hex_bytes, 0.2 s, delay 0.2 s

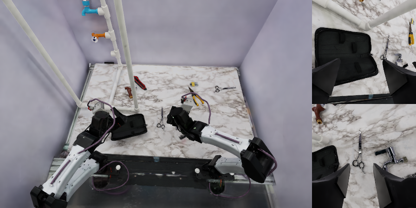R 86 862 444, -18 55 81, 94 33 -1, 49. L -212 845 413, 17 56 81, 81 -54 21, 88. Camera 999, -1 85 52, 100 1 0

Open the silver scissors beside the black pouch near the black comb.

75A7908787497857F6AF5800800800800800800000
